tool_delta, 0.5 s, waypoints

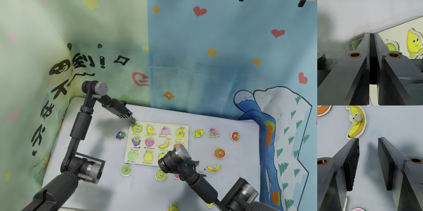R 210 1259 359, 53 83 16, 11 12 -99, 22. L -116 1293 635, 50 87 -3, 82 -48 -31, 0. Camera 1316, 1 87 49, 100 -1 0

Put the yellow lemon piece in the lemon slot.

R518614503499508480502
